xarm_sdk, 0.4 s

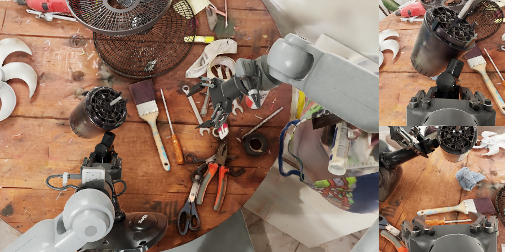R 480 -140 180, 3 69 -72, 100 -3 0, 89. L 438 101 175, 63 -8 -77, -27 -96 -12, 41. Camera 162 -40 1202, 27 -8 -96, -28 -96 0
right.set_servo_cartesian([479.6, -139.9, 180.2, 179.8, -43.8, 88.2])
right.set_gripper_position(846)
left.set_servo_cartesian([438.1, 100.7, 175.1, -171.2, -38.6, -21.3])
left.set_gripper_position(394)

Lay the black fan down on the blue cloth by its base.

right.set_servo_cartesian([479.8, -139.9, 180.2, 179.8, -43.8, 88.2])
right.set_gripper_position(850)
left.set_servo_cartesian([460.6, 103.3, 152.4, -168.4, -31.9, -19.5])
left.set_gripper_position(0)
